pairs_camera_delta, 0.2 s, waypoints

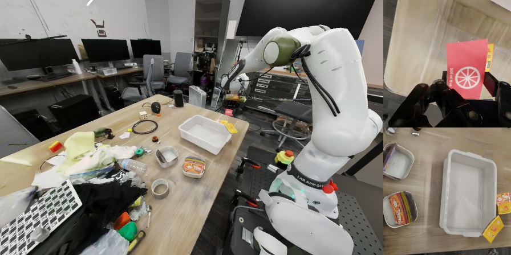R 317 -135 1080, -6 80 60, -97 -18 16, 58. Camera 657, 3 -81 -59

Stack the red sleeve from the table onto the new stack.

position x=-8 y=+51 z=-99 rotation rx=-0.7 ry=-9.4 rz=-8.2 grip=-12
